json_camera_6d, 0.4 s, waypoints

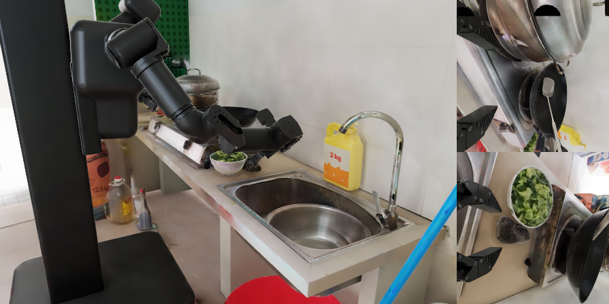R 129 30 1424, -34 43 83, 77 -37 51, 73. L -309 -207 1746, 83 53 20, 4 30 -95, 108. Camera 709, 0 -95 -30
{"right": {"position": [0.129, 0.030, 1.424], "rotation": [-0.532, -0.820, 0.210, 0.775, -0.372, 0.511], "gripper": 0.073}, "left": {"position": [-0.309, -0.207, 1.746], "rotation": [0.562, -0.795, -0.229, 0.042, 0.304, -0.952], "gripper": 0.108}}

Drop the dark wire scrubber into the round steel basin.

{"right": {"position": [0.105, 0.060, 1.471], "rotation": [-0.574, -0.797, 0.189, 0.749, -0.417, 0.515], "gripper": 0.073}, "left": {"position": [-0.309, -0.207, 1.746], "rotation": [0.562, -0.795, -0.229, 0.042, 0.304, -0.952], "gripper": 0.108}}
